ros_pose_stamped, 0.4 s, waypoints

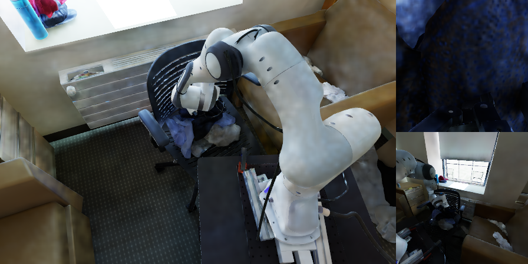R 582 281 93, 27 13 -95, 83 47 30, 27. Camera -266 313 1147, 54 -3 -84, -6 -100 0
pose: {position: {x: 0.5820, y: 0.2806, z: 0.0927}, orientation: {x: 0.500, y: 0.852, z: 0.127, w: 0.083}}
gripper: {position: 0.0271}

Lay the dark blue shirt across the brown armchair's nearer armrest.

pose: {position: {x: 0.5478, y: 0.2634, z: 0.1661}, orientation: {x: 0.492, y: 0.861, z: 0.112, w: 0.065}}
gripper: {position: 0.0000}
